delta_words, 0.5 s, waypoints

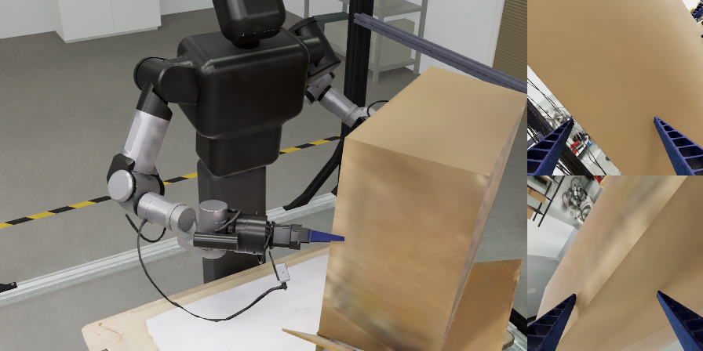R 167 848 1169, 99 9 -13, 5 61 79, 103. L 412 860 1558, 16 -24 -96, -78 56 -27, 103. Camera 1223, 0 50 86, 100 0 0

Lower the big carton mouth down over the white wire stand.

R right 8 down 24 away 24 ccw 4 tipright 1 L left 17 down 25 near 11 tipnear 1 cw 3 tipright 1
